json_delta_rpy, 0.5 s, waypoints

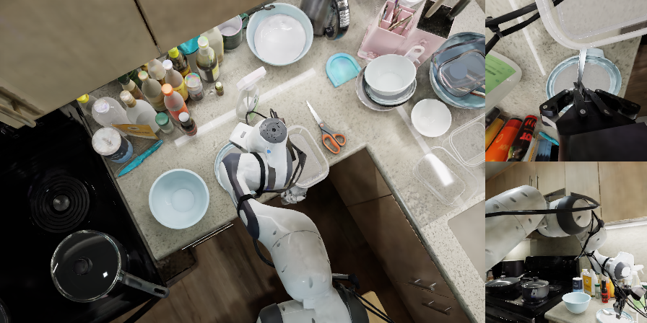R 686 -183 21, 4 17 -99, -98 20 0, 9. Camera 487 -62 1303, 16 -8 -98, -46 -89 0

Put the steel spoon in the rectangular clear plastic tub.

{"arm": {"position": {"x": -8.3, "y": 4.8, "z": 70.8}, "rotation": {"roll": -1.9, "pitch": 2.4, "yaw": -10.2}, "grip": 0.00}}
